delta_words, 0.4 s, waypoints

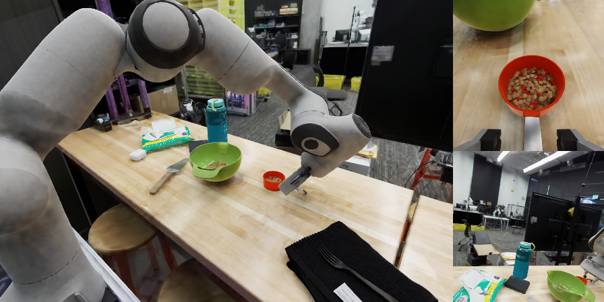R 186 448 627, -43 82 38, 67 2 74, 46. Camera 488, -2 46 89, 100 4 0

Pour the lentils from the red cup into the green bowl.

R right 3 down 7 away 1 tipright 1 open 2
